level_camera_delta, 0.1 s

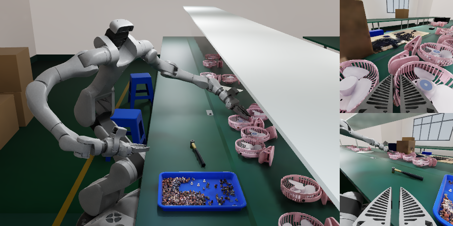R -120 726 1492, 72 32 61, 65 0 -76, 19. L 507 779 2066, 63 47 -62, -70 -1 -72, 15. Base. Camera 847, 0 34 94, 100 0 0

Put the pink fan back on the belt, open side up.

R500500500500500500502 L501491501500500499502 B500500500
